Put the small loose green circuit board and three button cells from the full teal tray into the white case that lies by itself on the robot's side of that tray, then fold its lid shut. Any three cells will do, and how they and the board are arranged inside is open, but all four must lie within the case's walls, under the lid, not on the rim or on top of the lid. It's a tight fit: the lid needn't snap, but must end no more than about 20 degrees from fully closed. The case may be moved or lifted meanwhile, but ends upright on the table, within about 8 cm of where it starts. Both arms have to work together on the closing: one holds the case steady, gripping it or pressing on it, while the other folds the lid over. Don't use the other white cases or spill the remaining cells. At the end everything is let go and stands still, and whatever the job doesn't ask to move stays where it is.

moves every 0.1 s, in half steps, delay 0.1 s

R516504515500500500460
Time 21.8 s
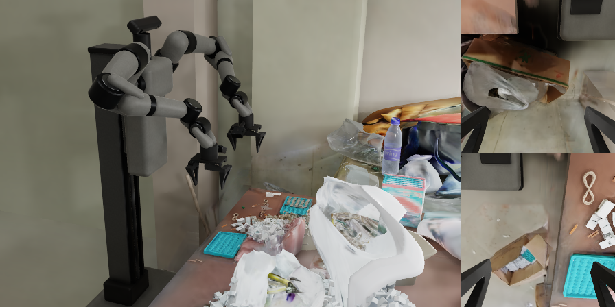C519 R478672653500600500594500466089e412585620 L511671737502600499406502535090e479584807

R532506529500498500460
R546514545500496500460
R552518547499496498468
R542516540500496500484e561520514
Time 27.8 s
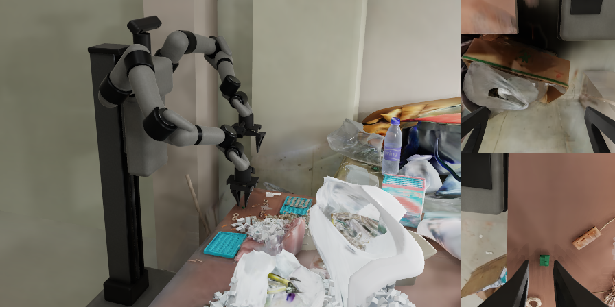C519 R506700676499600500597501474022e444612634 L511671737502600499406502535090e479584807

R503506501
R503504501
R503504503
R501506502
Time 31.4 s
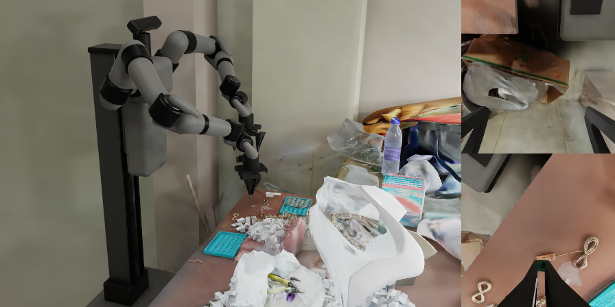C519 R514692686499600502593500536006e449602636 L511671737502600499406502535090e479584807

R533482520497462499500
R533482520497462497500
R538480522499462496500
R537482520499462498500
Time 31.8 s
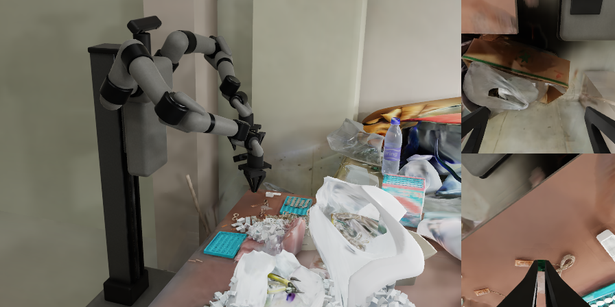C519 R518692691499600502580500560006e453602640 L511671737502600499406502535090e479584807

R537484520499462498500
R535486521497462497500
R536486523497462497500
R534486524499462498500
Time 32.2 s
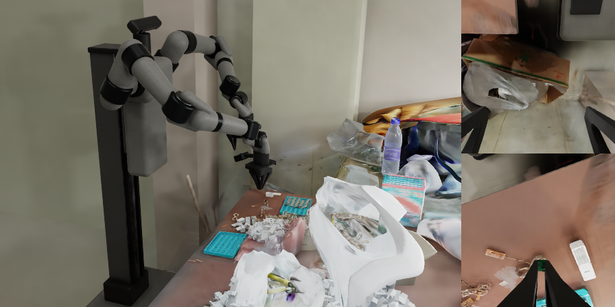C519 R523692695498600501560500580006e459602645 L511671737502600499406502535090e479584807

R537488525499462498500
R535494525499462498500
R534494528500464496500
R523494521501478497500
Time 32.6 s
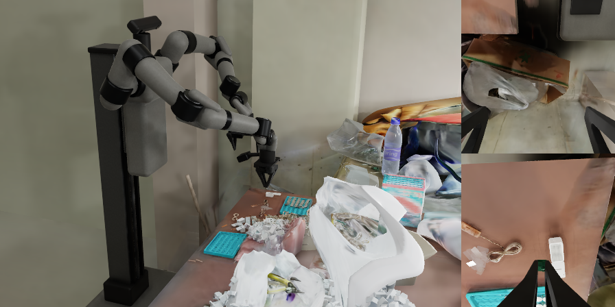C519 R529691699499600500536500593006e464603653 L511671737502600499406502535090e479584807

R518498515499484498500
R519500510499482498500
R514504508501488497500
R511504507
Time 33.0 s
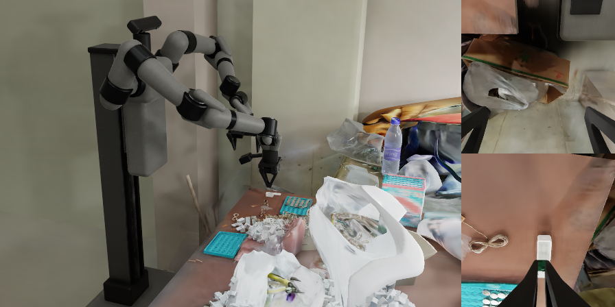C519 R531692701499600500526500597006e466604657 L511671737502600499406502535090e479584807

R509506501
R508502499
R507500502
R509500501
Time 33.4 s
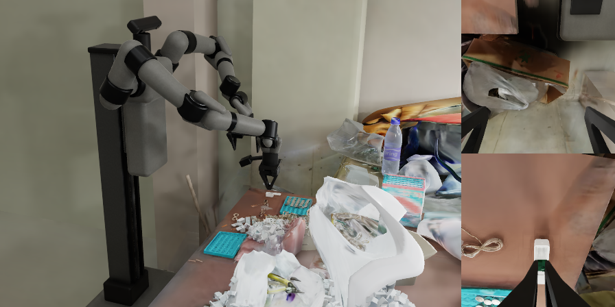C519 R531695701500600500525500597006e467606659 L511671737502600499406502535090e479584807

R508498499
R508496499
R509496501
R509496501
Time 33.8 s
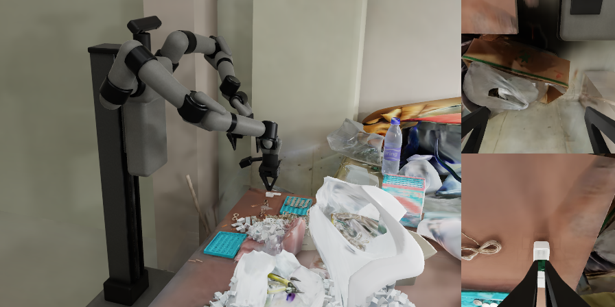C519 R531696701500600500525500597006e467606659 L511671737502600499406502535090e479584807

R509494501
R509492501
R508492499
R508492499
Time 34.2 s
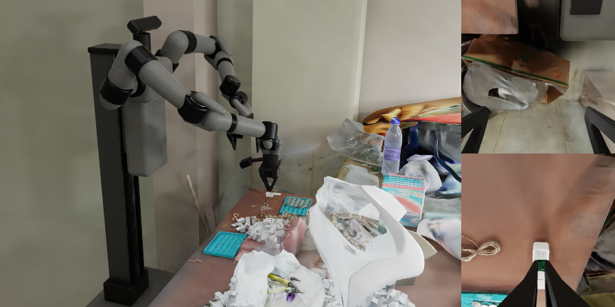C519 R531696701500600501525499597006e467606660 L511671737502600499406502535090e479584807

R508492499
R506492500
R504494500
R503496501
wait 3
R503494497
R506490493
R506494493
R504502494
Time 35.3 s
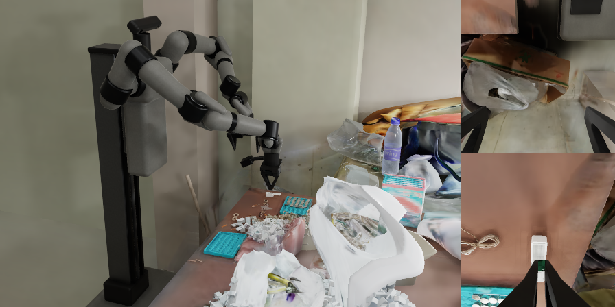C519 R533695701500600501525499597006e467606660 L511671737502600499406502535090e479584807

R499510498
R500510500
R500512500
R498514501
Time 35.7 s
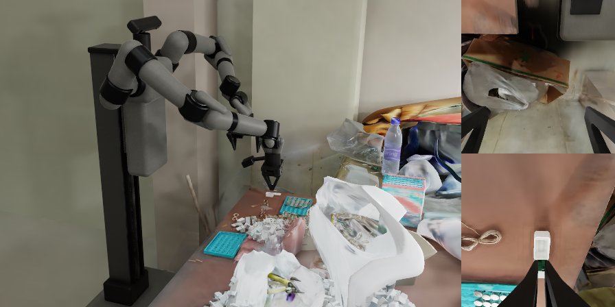C519 R534695700501600500525500597006e468606660 L511671737502600499406502535090e479584807

R496514501
R496512501
R498510501
R498506501
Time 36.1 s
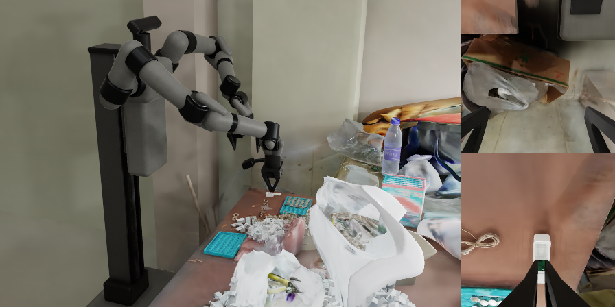C519 R533697700501600500525500597006e468607661 L511671737502600499406502535090e479584807

R498504501
R496504501
R496504501
R498504501
hold
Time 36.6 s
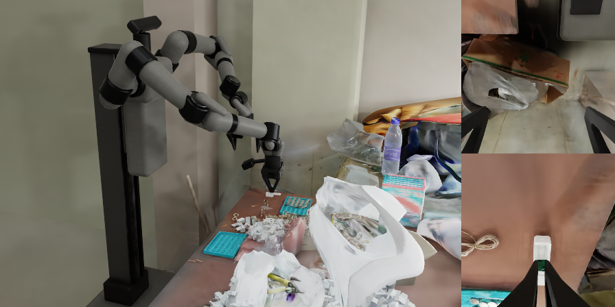C519 R533697700501600501525499597006e468607661 L511671737502600499406502535090e479584807

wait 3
R498500501
R494500502
R496500501
hold
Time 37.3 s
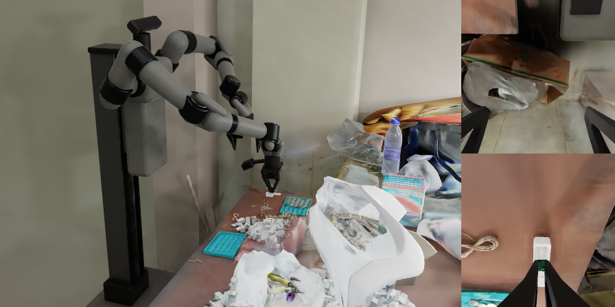C519 R533697700501600501525499597003e468607661 L511671737502600499406502535090e479584807

R499500498498502501506
R497500499
R497500499500502500506
hold
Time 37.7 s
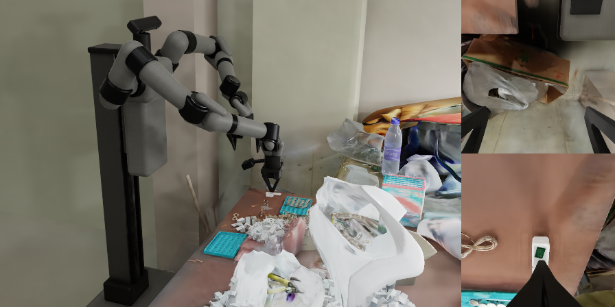C519 R533697701501600501526499597000e468607661 L511671737502600499406502535090e479584807

hold
hold
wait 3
R500500500500500500522
R500500500500500500522
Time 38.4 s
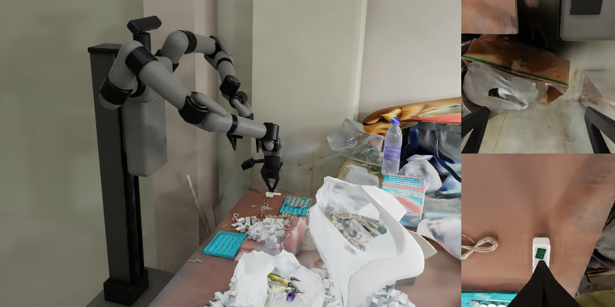C519 R533697700501600501526499597004e468607661 L511671737502600499406502535090e479584807

R500500500500500500514
hold
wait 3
R500490500
R500480500
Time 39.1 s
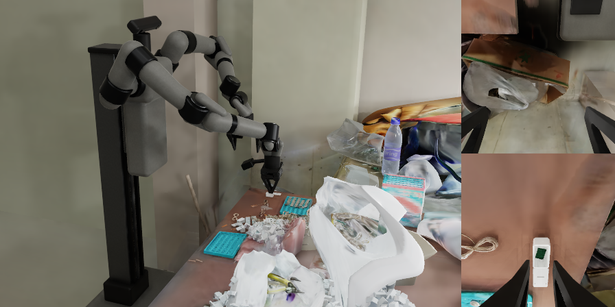C519 R533697701500600502526498596021e467606659 L511671737502600499406502535090e479584807

R489470487498498494500
R480464473496500489500
R463470452493500486500 L523502498500500500460e508486486
R456476438491502482500 L543504495500500500460e516488479
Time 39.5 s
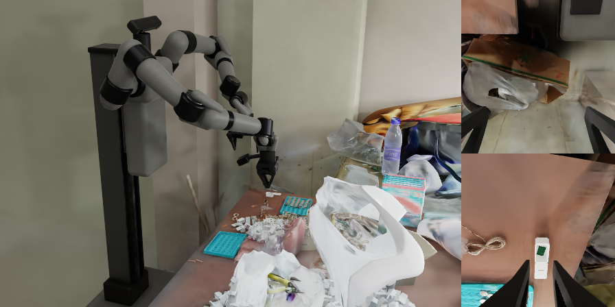C519 R528691698507600499525499597021e462602651 L511672737500600500406500535074e480584807

R462482448494502485500 L552500491499500498460
R467486452497502486500 L552500479497502499461
R471486455496502484500 L560508478500500500477
R460486455496500484500 L568512475500500500494
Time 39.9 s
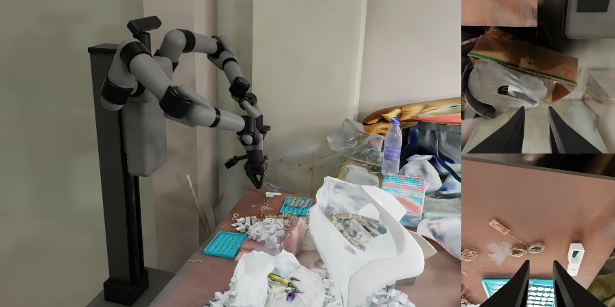C519 R520689691515599497526499597021e454597641 L521672736502600500406502534017e483584804

R479490467496500489500 L539508479
R479490467496500489500 L533512475
R473488467496500484500 L547514466
R456492457496500484500 L561516456501500502500
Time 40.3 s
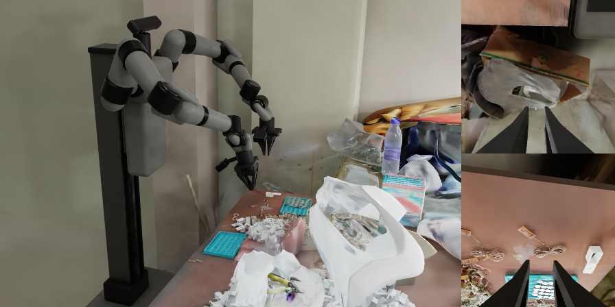C519 R512687684525597494525499597021e446592634 L533675731502600500406502534014e488588798

R478494463497500491500 L535508468
R479492467498500490500 L528510460
R473490467496498484500 L535516451
R456494457496500484500 L547520442
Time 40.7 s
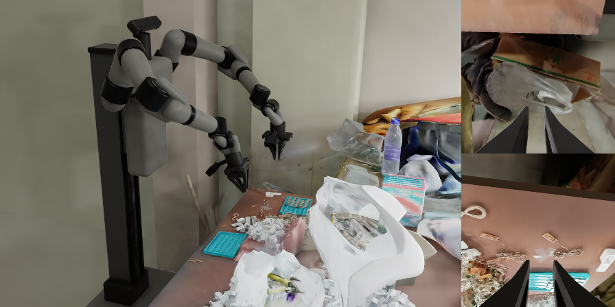C519 R505686677533594492525499597021e438588629 L543677724502600501406501533014e493593790

R476496469497502491500 L525510457
R490492478497500492500 L519512454
R489490483498498490500 L527516445499500503500
R479492478498498490500 L538520435
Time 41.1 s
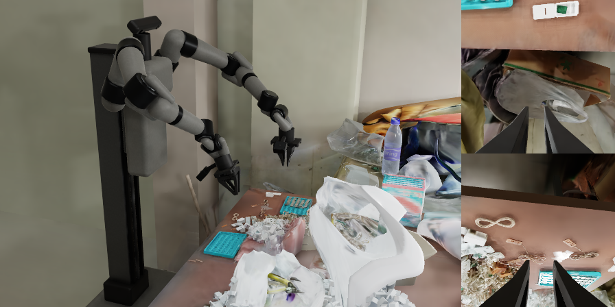C519 R500685672539592491526499597021e431585626 L550679716501600501405501533014e497598780

R486498480 L515512450
R502496493 L511514449
R509494501 L517518442
R509494501 L524522433
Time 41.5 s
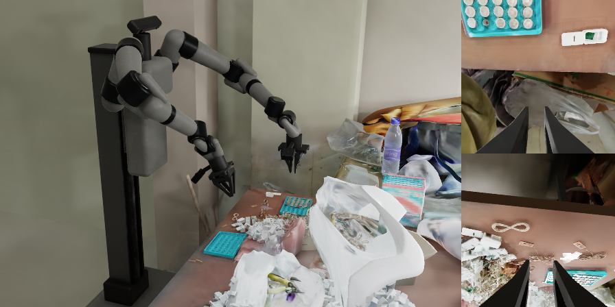C519 R497686669539591489526500596021e428584625 L555682707502600501405501532014e500602770

R509494501 L504512443
R509494501 L505514445499502503500
R505496502 L511518445
R503498501 L512522446
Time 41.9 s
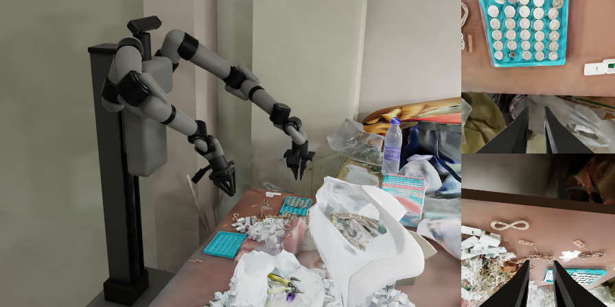C519 R498686669540591489526500597021e428584625 L558685697501600500406501533014e500605759

L497518441
L497514452499502503500
L499516468
L500516477
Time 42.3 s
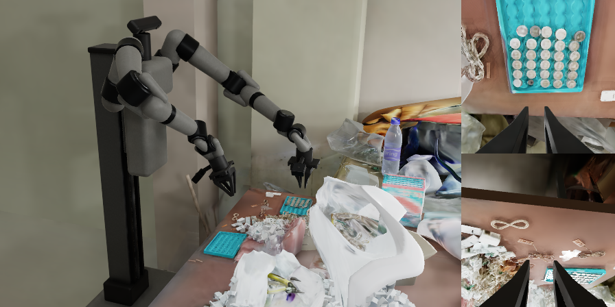C519 R498686669540591489526500597021e428584625 L560688687501600500406501533014e499608747

L499514479
L498510482
L498508484
L498506490
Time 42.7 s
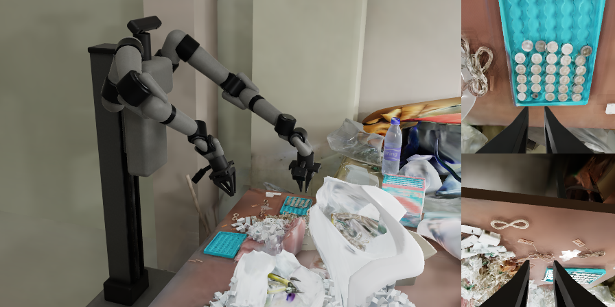C519 R498686669540591490526500597021e428584625 L560690684500600500406500533014e498609742

L498506494
L499510498
L499512498
L499510498
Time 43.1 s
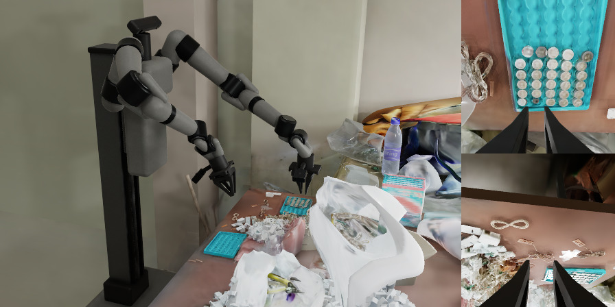C519 R498686669540591490526500597021e428584625 L559692684500600500406499533014e498609741

L499508496
L501504497
hold
hold
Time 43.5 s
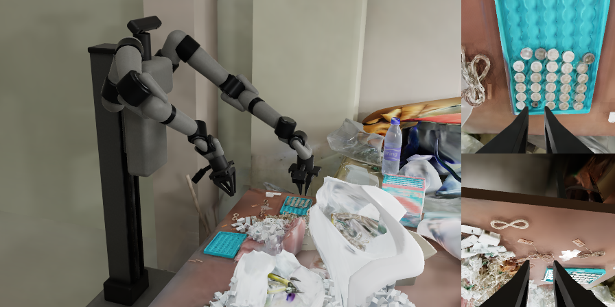C519 R498686669540591490526500597021e428584625 L559693684499600500406499533014e498610740

hold
hold
L499502498500500500506
L499500498500498500506
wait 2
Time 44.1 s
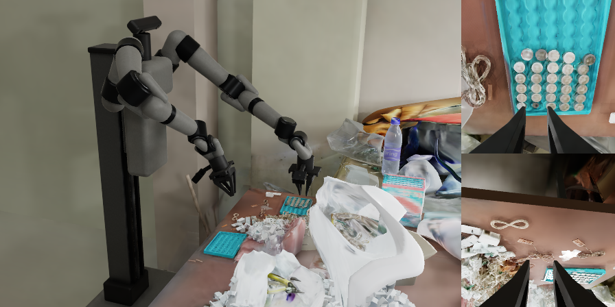C519 R498686669540591490526500597021e428584625 L559693683500600500406500533020e498610740

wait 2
L501504502500498500494
L501508504500498500494
L501512504
L500514504
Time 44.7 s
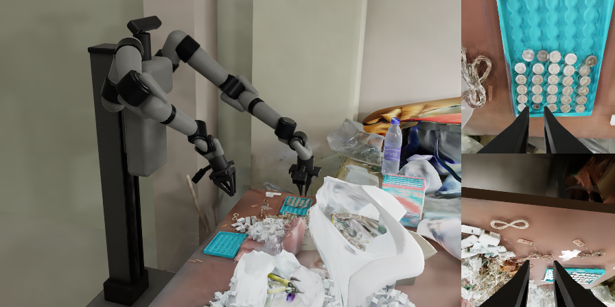C519 R498686669540591490526500597021e428584625 L560694684500600500405500532013e497610740

L498508501
L499506498
L501506497
L500504500
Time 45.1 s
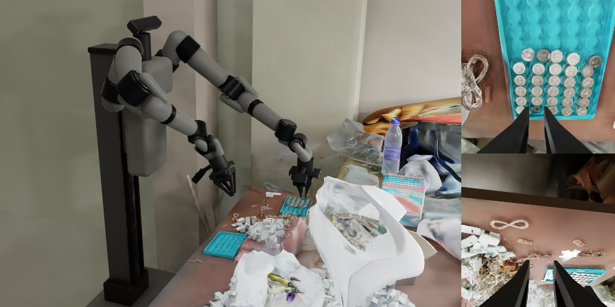C519 R498686669540591490526500597021e428584625 L560695684500600500405500532013e497611739

hold
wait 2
L498506501
L498510501
L498510501
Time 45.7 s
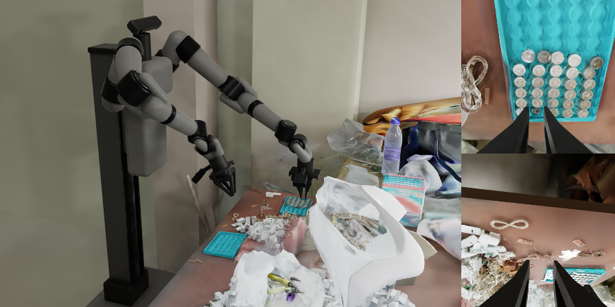C519 R498686669540591490526500597021e428584625 L559696684500600500405500532013e497611738

L500510500
L499508498
L497510499
L497510499
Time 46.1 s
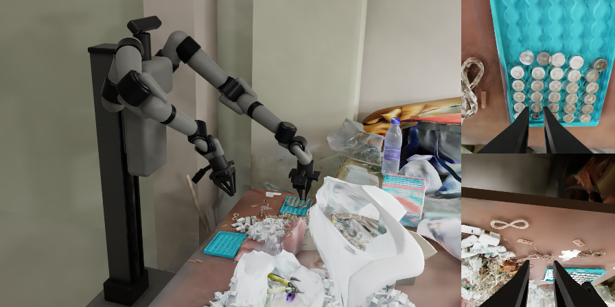C519 R498686669540591490526500597021e428584625 L559698684500600500405500532013e497612737

L500508500
L499506498
hold
hold
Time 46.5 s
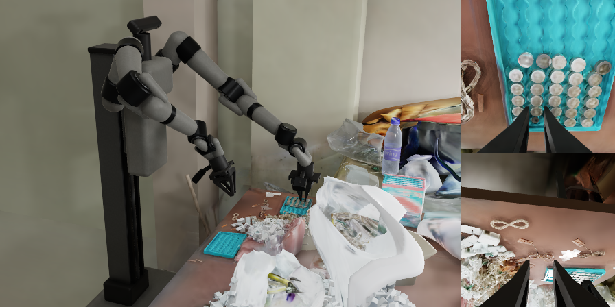C519 R498686669540591490526500597021e428584625 L559699684500600500405500532013e496612737

L500500500500500500495
L500500500502500499495
L500500500502500499495
L500500500500500500495
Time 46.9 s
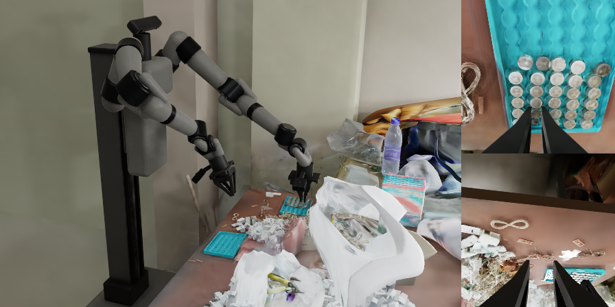C519 R498686669540591490526500597021e428584625 L559699684500600501405500532009e496612736

L501500502501500502495
L501500502500500500495
L498500501500500500506
hold
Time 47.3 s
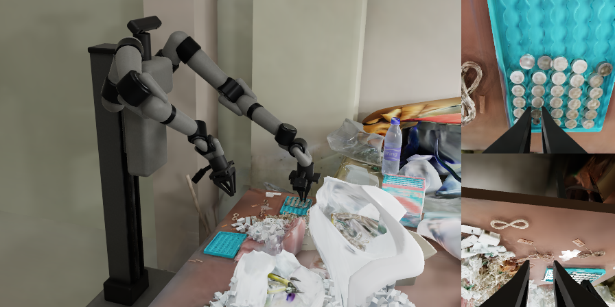C519 R498686669540591490526500597021e428584625 L559699683500600500406500533009e496612736

hold
hold
hold
L501488502
L500476500
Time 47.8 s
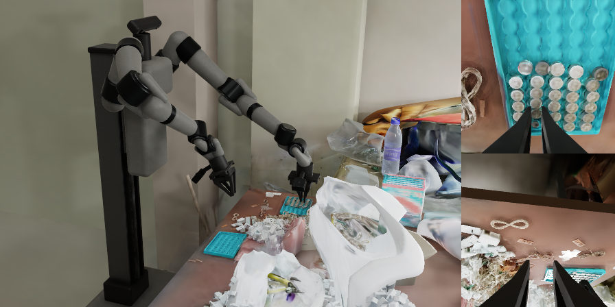C519 R498686669540591490526500597021e428584625 L559699682499600499405500533009e496612737

L498474505500510500500
L500470506502518499500
L489474517502528499500
L476476522500534500500
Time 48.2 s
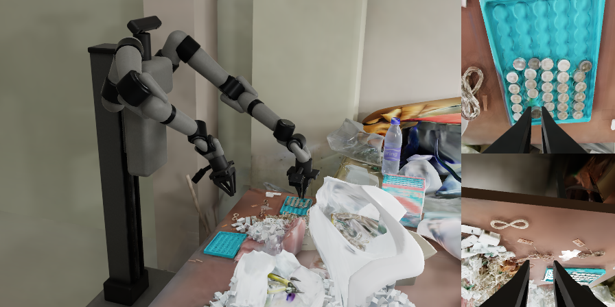C519 R498686669540591490526500597021e428584625 L557694683500600500410500544009e498610744

L472482529500536500500
L476486534502536499500
L472488534503536501500
L468488529503536501500
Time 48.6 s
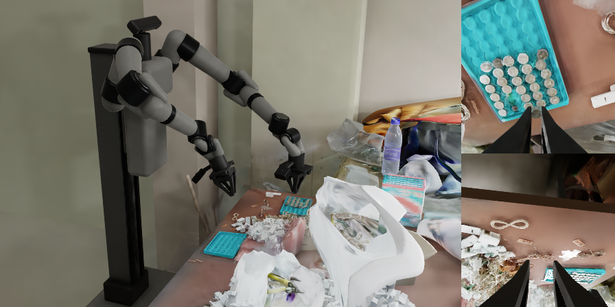C519 R498686669540591490526500597021e428584625 L550691687500600500425500566009e500608756

L469490526500536500500
L469492526500538500500
L470494528500538500500
L469494526499536498500
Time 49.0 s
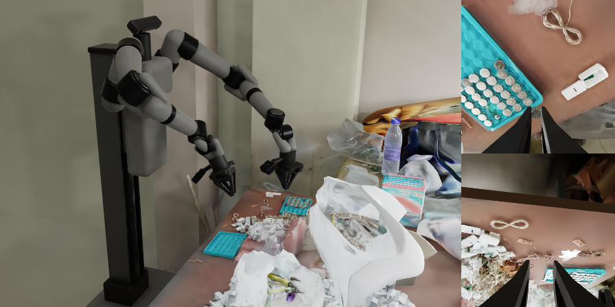C519 R498686669540591490526500597021e428584625 L543690692498600500445499584009e500604764

L469496524499536498500
L469498524501538497500
L471498526501538497500
L470498524499536498500
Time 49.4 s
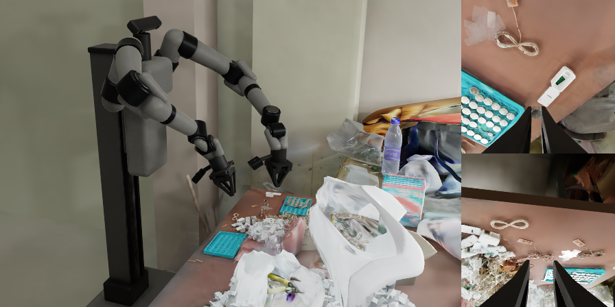C519 R498686669540591490526500597021e428584625 L535689696499600500470499595009e499601770

L470500524500536500500
L472504523500534500500
L482502515499522498500
L489506510499518498500
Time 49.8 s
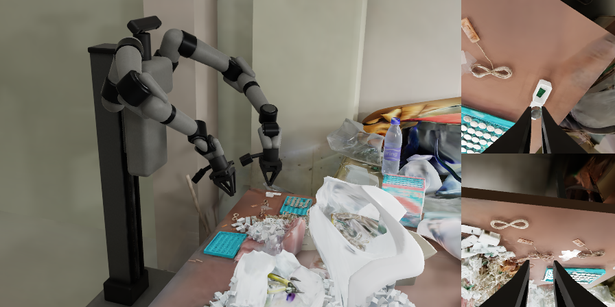C519 R498686669540591490526500597021e428584625 L530690700499600500490500600009e499599773

L490508508499520498500
L493508509500512500500
L500510506
L506512504
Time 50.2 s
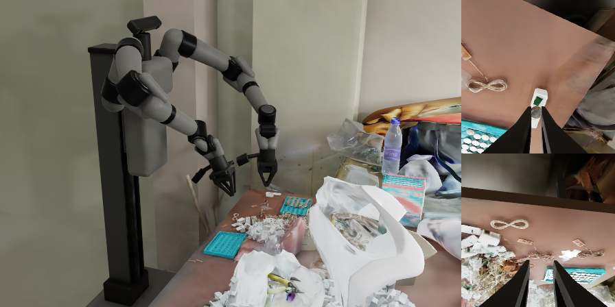C519 R498686669540591490526500597021e428584625 L528691700499600500499500600009e498599774

L507514502
L503512501
L501510497
L500510496
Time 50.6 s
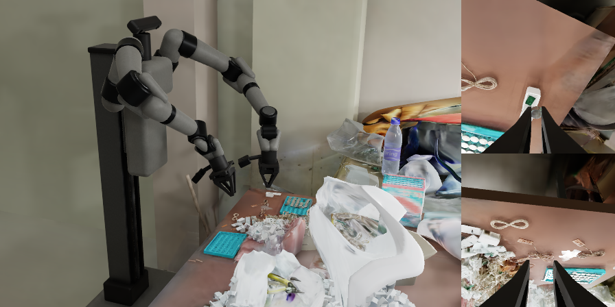C519 R498686669540591490526500597021e428584625 L530693702500600501498499600009e498600774

L501508497
L500506496
L502506495
L501506497
